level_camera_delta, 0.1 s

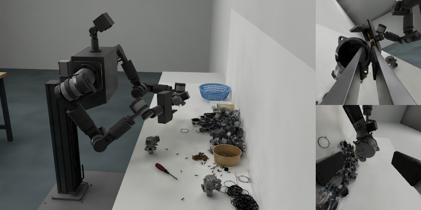R 90 623 1748, 46 9 88, -3 -99 12, 86. L 89 641 1812, -19 -23 -95, -90 43 7, 9. Camera 853, 0 34 94, 100 0 0

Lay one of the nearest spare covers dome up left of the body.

R510489513514505503500 L492486494487509493491
